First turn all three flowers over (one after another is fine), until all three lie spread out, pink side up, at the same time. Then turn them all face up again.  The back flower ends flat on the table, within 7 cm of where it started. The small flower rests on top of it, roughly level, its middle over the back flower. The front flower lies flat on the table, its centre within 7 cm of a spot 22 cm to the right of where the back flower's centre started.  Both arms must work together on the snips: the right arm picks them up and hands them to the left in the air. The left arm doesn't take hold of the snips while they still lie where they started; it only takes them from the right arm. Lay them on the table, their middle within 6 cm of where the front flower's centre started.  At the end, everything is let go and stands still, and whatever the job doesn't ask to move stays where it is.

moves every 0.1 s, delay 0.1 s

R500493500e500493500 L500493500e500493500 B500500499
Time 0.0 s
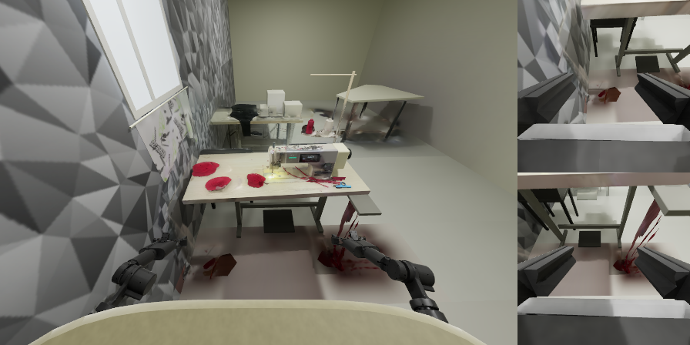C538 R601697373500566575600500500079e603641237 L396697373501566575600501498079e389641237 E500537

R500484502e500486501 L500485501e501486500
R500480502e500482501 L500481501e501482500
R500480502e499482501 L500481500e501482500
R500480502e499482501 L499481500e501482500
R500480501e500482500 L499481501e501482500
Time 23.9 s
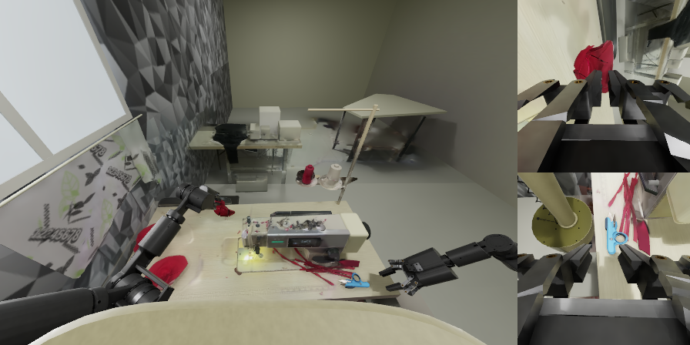C538 R621689317443582503505500600039e664603247 L445671406511579560513439578008e418619288 E500537

hold
hold
hold
hold
hold
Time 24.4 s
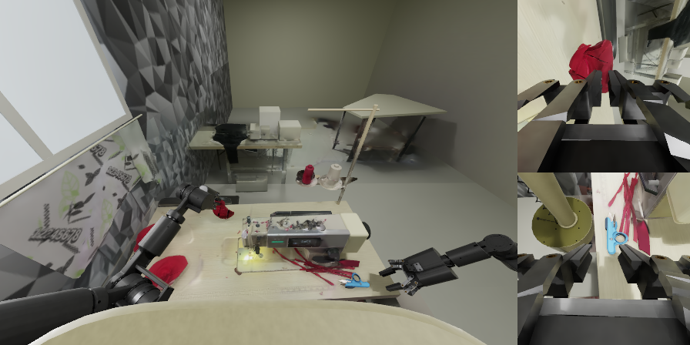C538 R621689317443582503505500600039e664603247 L445671406511579560513439578008e418619288 E500537

hold
hold
hold
hold
hold
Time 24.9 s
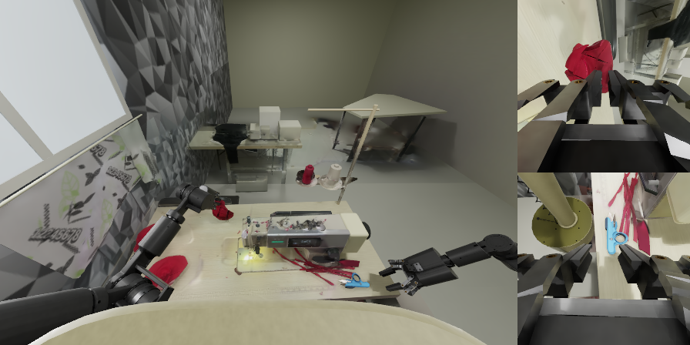C538 R621689317443582503505500600039e664603247 L445671406511579560513439578008e418619288 E500537

hold
hold
hold
hold
hold
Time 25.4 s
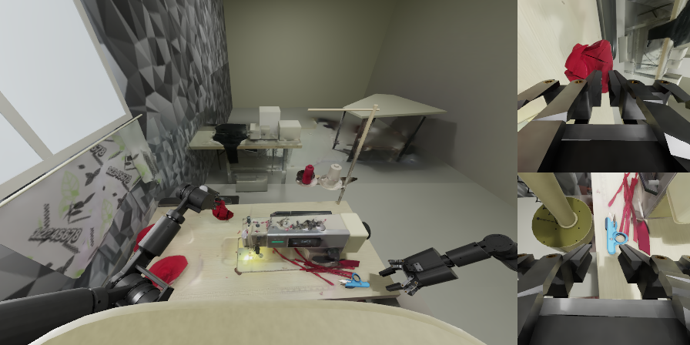C538 R621689317443582503505500600039e664603247 L445671406511579560513439578008e418619288 E500537

hold
hold
hold
hold
hold
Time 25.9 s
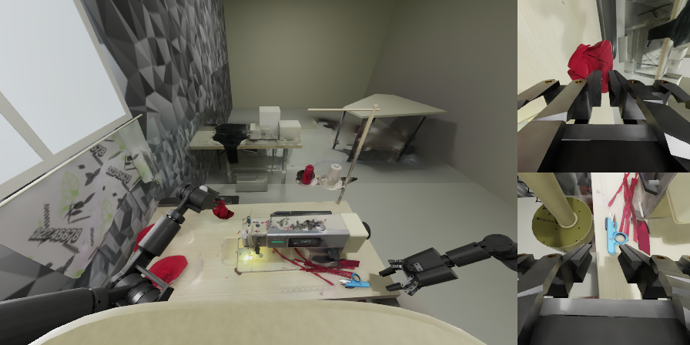C538 R621689317443582503505500600039e664603247 L445671406511579560513439578008e418619288 E500537

hold
hold
hold
hold
hold
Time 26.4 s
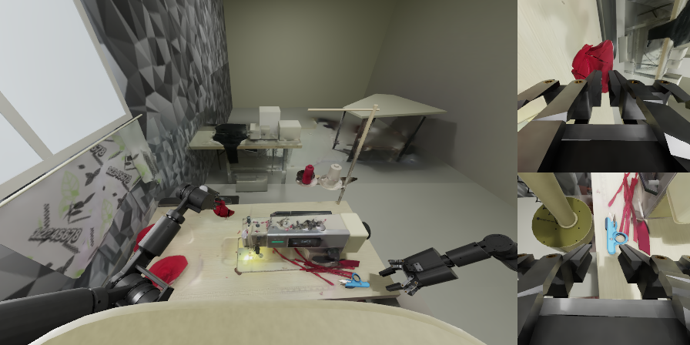C538 R621689317443582503505500600039e664603247 L445671406511579560513439578008e418619288 E500537

hold
hold
hold
hold
hold
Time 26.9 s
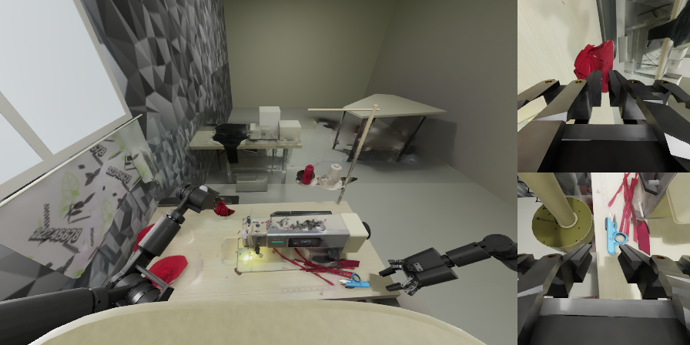C538 R621689317443582503505500600039e664603247 L445671406511579560513439578008e417620287 E500537

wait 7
L499504496
L498509492502500500492
L497518482504500500492e481524476
L495527474505500500492e474531465
L493531467508501500492
L493529464510500499492
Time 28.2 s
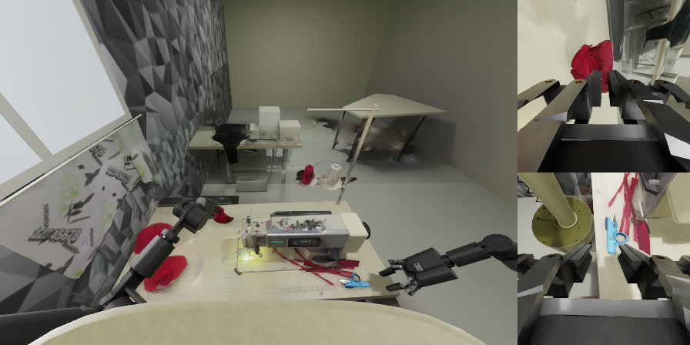C538 R621689317443582503505500600039e664603247 L443679398511574566512433573008e411629275 E500537

L493529460510500498492
L494526460510500498492e479520439
L493527461511500499492e482515439
L494528462511501500492
L495528464510501499492
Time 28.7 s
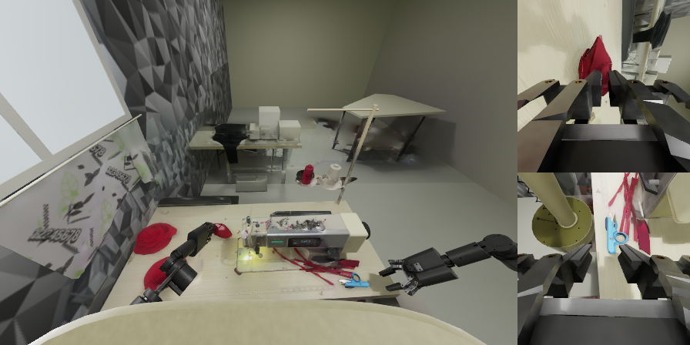C538 R621689317443582503505500600039e664603247 L439692379513559580509419558008e405641244 E500537

L495528466510501499492
L497520475507500499492
L499512484503500499492
L501504494e512496493
L500501498
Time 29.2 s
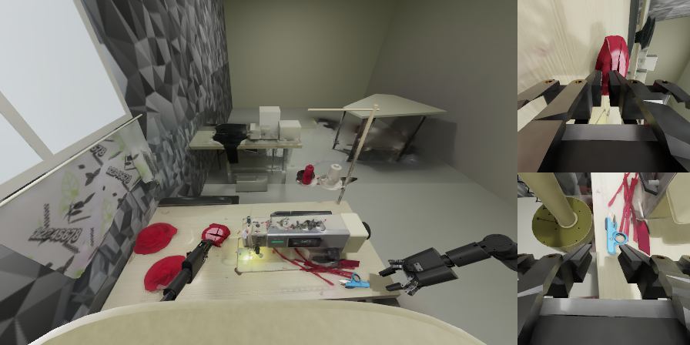C538 R621689317443582503505500600039e664603247 L437702366514548587508412547008e415640224 E500537

hold
hold
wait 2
L500500500500500500514e506498500
L500500500501500500508e506498500
L501499500500499499507
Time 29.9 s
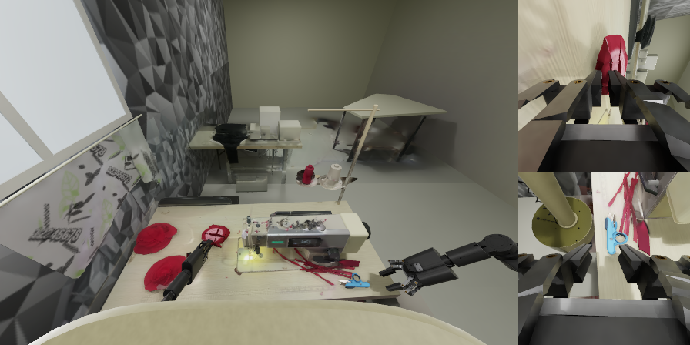C538 R621689317443582503505500600039e664603247 L437702366514547587508412546012e417640224 E500537

hold
hold
hold
L499497494
L498494488
